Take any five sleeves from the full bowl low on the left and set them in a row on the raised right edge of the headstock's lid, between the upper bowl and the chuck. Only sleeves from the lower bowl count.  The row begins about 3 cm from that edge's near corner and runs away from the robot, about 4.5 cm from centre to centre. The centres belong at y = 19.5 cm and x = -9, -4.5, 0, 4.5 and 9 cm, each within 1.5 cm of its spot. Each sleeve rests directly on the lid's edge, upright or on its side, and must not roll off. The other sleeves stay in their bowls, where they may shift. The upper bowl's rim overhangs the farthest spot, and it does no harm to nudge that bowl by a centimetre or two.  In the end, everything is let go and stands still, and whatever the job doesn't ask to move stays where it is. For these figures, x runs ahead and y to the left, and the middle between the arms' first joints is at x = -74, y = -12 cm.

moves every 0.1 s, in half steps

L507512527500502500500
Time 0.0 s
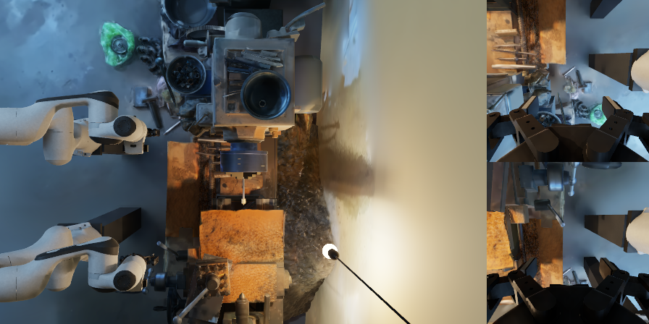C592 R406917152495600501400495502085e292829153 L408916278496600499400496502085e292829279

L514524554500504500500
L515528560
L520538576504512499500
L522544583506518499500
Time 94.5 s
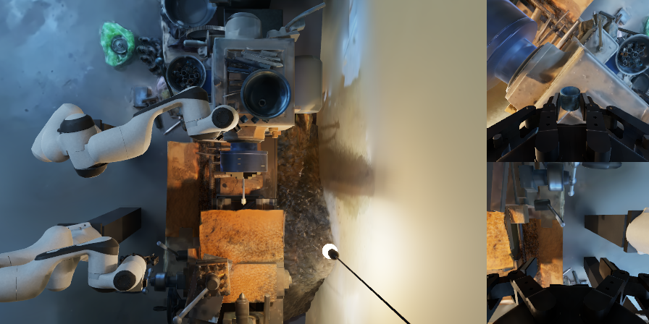C592 R406917152495600501400495502085e292829153 L497909294506599511437496577027e375839263

L525516493497506493490
L525512493497506493490
L525508493495506493490
L523506494495506493490
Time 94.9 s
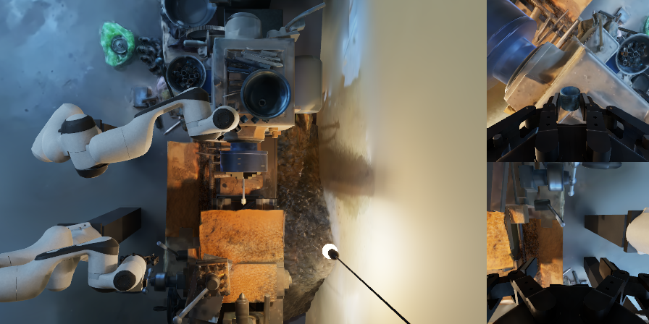C592 R406917152495600501400495502085e292829153 L497911294506599511437495577027e375840262

L521504494495506493490
L521504494495506493490
L521504494495506493490
L519504494495506495490
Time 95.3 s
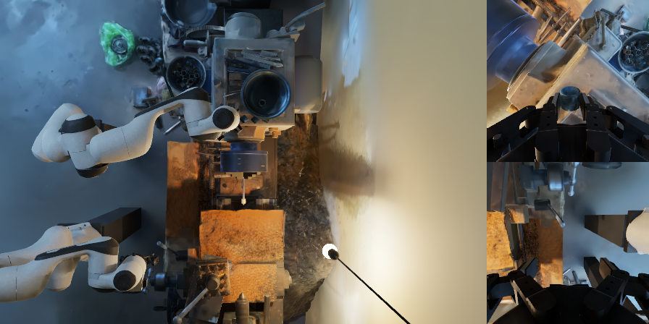C592 R406917152495600501400495502085e292829153 L499911293508599510438497578027e375840263

L514504497495504497490
L508502499
L506498499
L504496497
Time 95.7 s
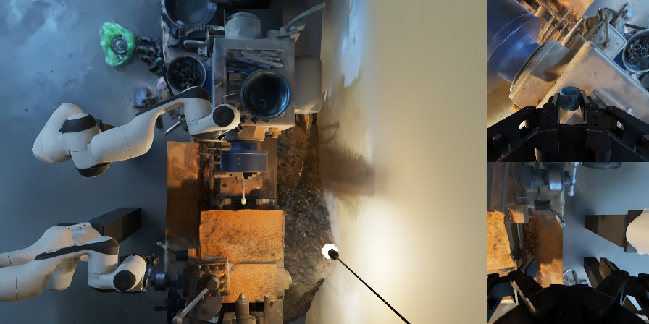C592 R406917152495600501400495502085e292829153 L500912293509599508439499579027e376840263

L504496497
hold
hold
hold
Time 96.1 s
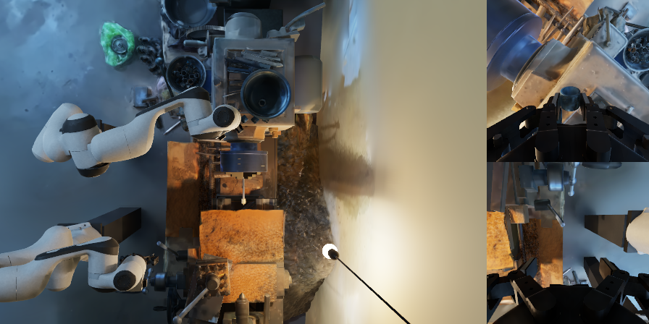C592 R406917152495600501400495502085e292829153 L500911293509599508439499579027e376841263

hold
hold
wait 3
L496498499500500500514
L496498499500500500509
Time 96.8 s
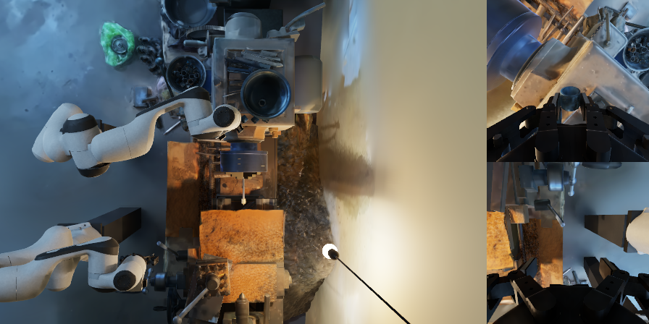C592 R406917152495600501400495502085e292829153 L500911293509599508439499579031e376841263

L496500499500500500509
L496500499
hold
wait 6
L494482499
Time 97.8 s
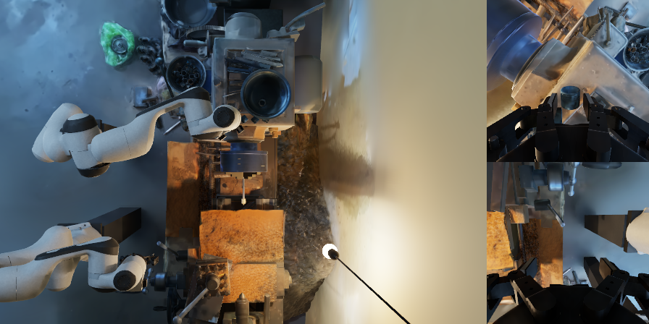C592 R406917152495600501400495502085e292829153 L501911293509599508439499579036e376840263

L492464500
L470434502
L452412503
L426418508
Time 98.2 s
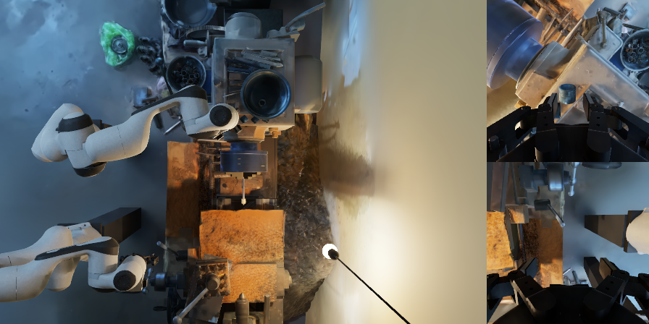C592 R406917152495600501400495502085e292829153 L498905293510599508439500580036e374839264

L408438509
L394462510500496502500
L386486509
L386498509
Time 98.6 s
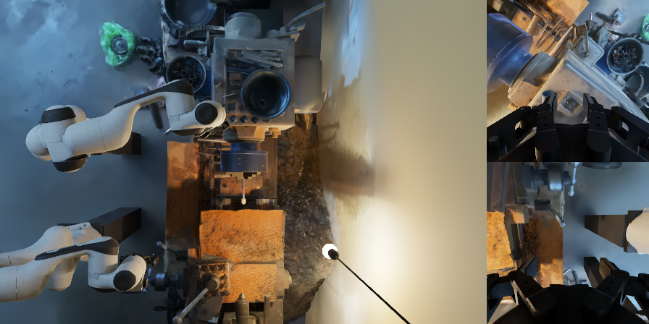C592 R406917152495600501400495502085e292829153 L484896296508599510438497578036e360830269

L388502509496498501500
L421504503
L429512509
L431522521499498494500
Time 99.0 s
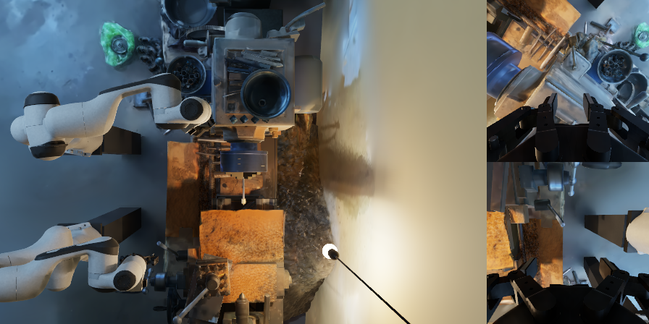C592 R406917152495600501400495502085e292829153 L471897298505599509437496578036e348825279

L424530531
L429542536499498494500
L438550538499498494500e430496562
L447554543499496494500e442498550
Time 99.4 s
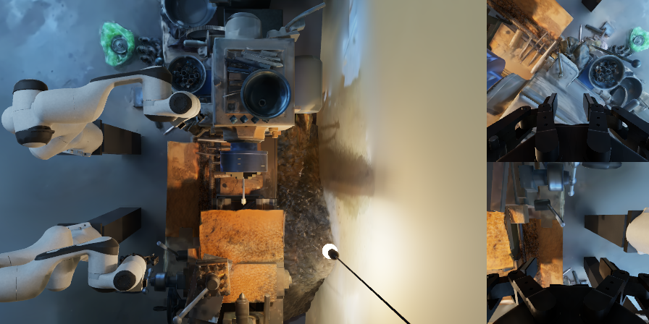C592 R406917152495600501400495502085e292829153 L460904304503600509436495577036e339823289

L466538533501498494500
L476542537503498493500
L483546542503496493500
L484558554505496493500
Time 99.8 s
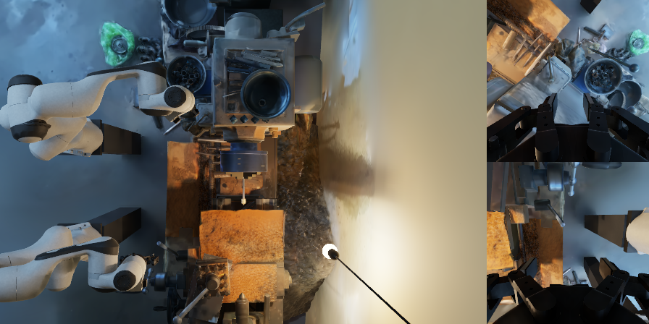C592 R406917152495600501400495502085e292829153 L455911308503600508435496576036e336823292

L490544545505498493500
L493548550505498495500
L498552553505500495500
L498562564505500495500
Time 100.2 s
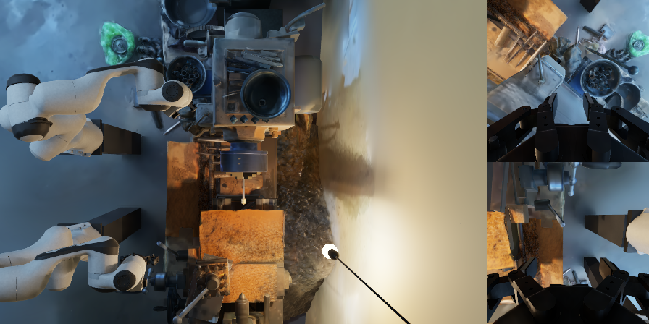C592 R406917152495600501400495502085e292829153 L452920315503600508433496574036e336824293

L502550553506500497500
L502554555506500497500
L506558554506498497500
L506570562506498497500
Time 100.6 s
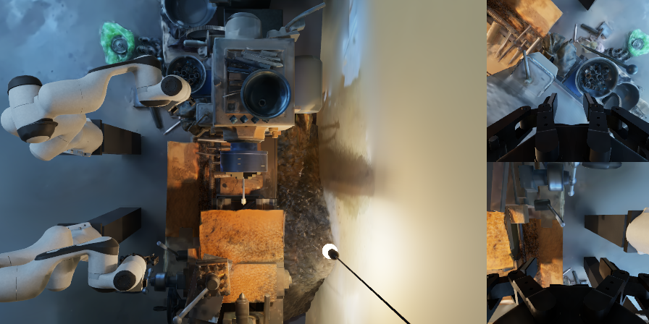C592 R406917152495600501400495502085e292829153 L450929322503600508432496574036e339824291

L508554551506498499500
L507558558506498499500
L507560560508498499500
L507570570508498499500
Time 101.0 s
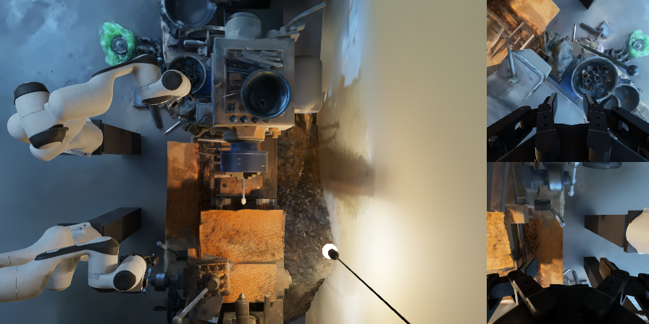C592 R406917152495600501400495502085e292829153 L449938328502600507431496572036e346824286

L507556560508500499500
L506562564510500500500
L506566564508500500500
L505576568508498500500e588534469
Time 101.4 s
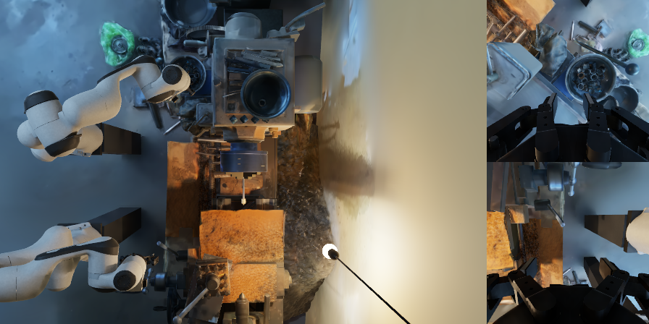C592 R406917152495600501400495502085e292829153 L447947334502600508430496571036e354827280

L505560558508500500500e571530478
L505564560508500500500
L507568560506500501500
L508576566506500501500
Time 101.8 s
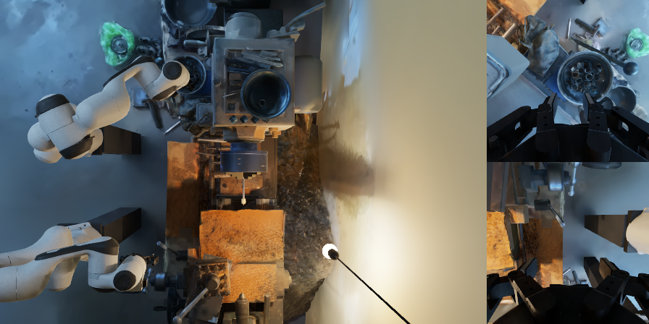C592 R406917152495600501400495502085e292829153 L445956341501600508429495570036e363830278

L510560555508500500500
L511564559508500500500
L515570558506500501500
L514580563
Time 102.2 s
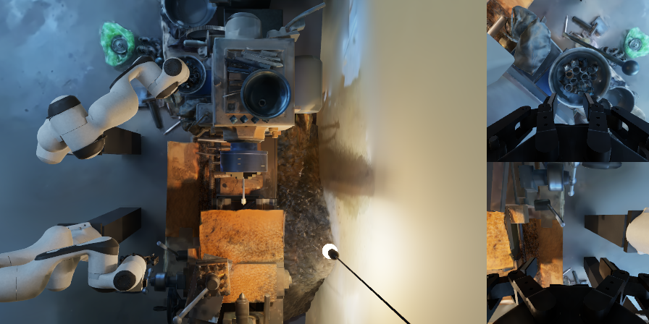C592 R406917152495600501400495502085e292829153 L444965347500600509428494569036e371835278

L514564554506500501500
L514572554506500501500
L516578554506502499500
L517588558
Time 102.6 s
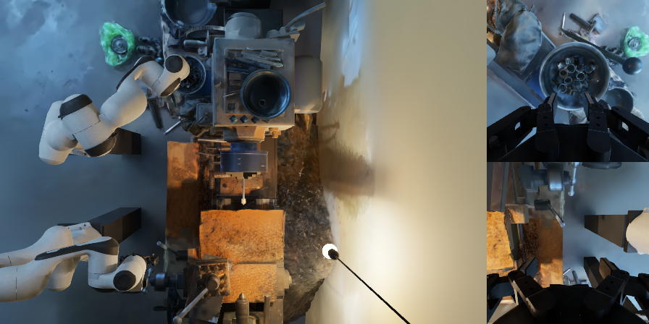C592 R406917152495600501400495502085e292829153 L443974353499600510427493568036e379841280

L516572550
L515576548
L518576543
L520576541504502499500
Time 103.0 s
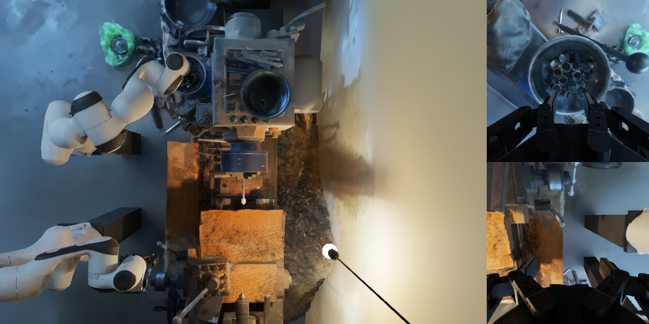C592 R406917152495600501400495502085e292829153 L442984357499599510427492568036e385847284

L518574541e543554543
L519556535e533544536
L518548531
L517540527
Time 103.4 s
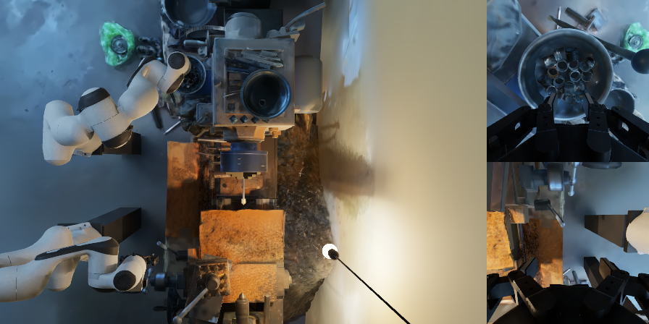C592 R406917152495600501400495502085e292829153 L442992360498599511427491568036e389852287

L519538523
L518536521
L518536521
L518534521
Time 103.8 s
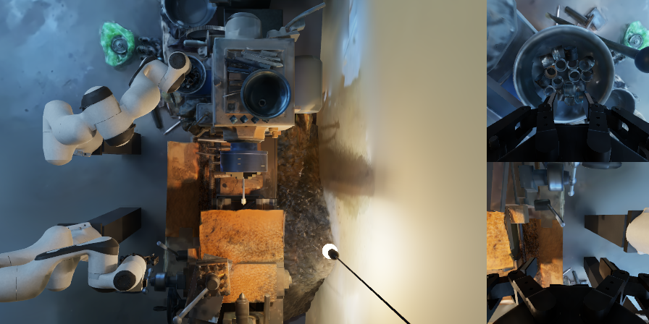C592 R406917152495600501400495502085e292829153 L442995361497599511427490568036e390854289

L516534521
L516534519
L516528517
L517522515
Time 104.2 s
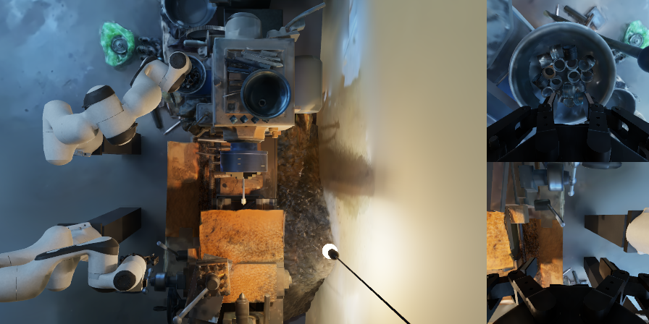C592 R406917152495600501400495502085e292829153 L442997362497599511427490568036e391856290

L517518515
L519514513
L517514513
L517514513
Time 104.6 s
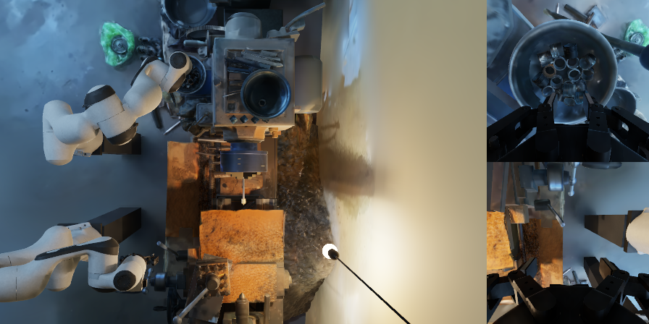C592 R406917152495600501400495502085e292829153 L443998363498599511427491568036e392856290

L512514512
L508512509
L505506505
hold
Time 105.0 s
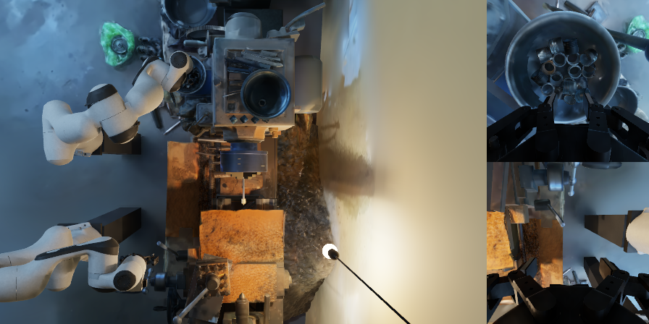C592 R406917152495600501400495502085e292829153 L444999364499599512428491569036e393858292

hold
L500496498
L498496498
L497498496
L497498496
L497498496
L497498496
L497498496
L497498496
L495514497500506500500
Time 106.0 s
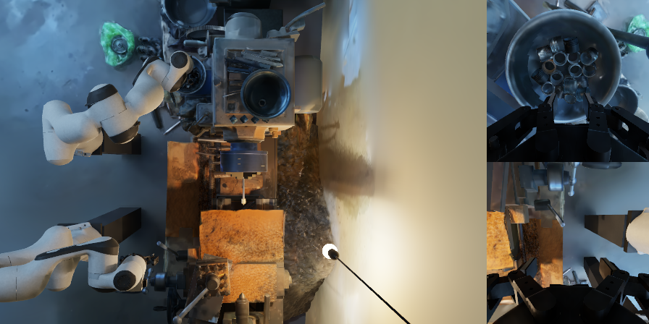C592 R406917152495600501400495502085e292829153 L444999364499599512428491569036e393859292

L493530495502514502500
L491544498502520502500
L490554502503522504500e509526535
L491544506503516504500e505520536
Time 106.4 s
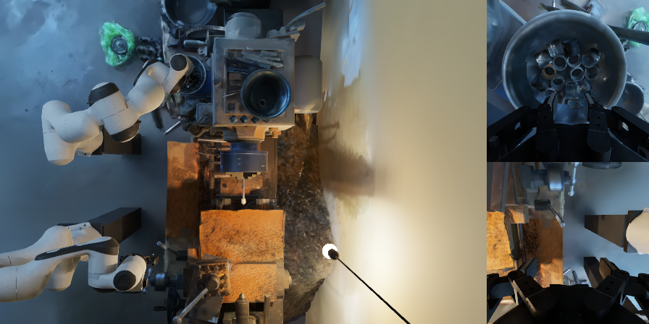C592 R406917152495600501400495502085e292829153 L444999363500599513434490575036e394860294

L494538509503512504500
L498530513502508502500
L502526512
L504528511
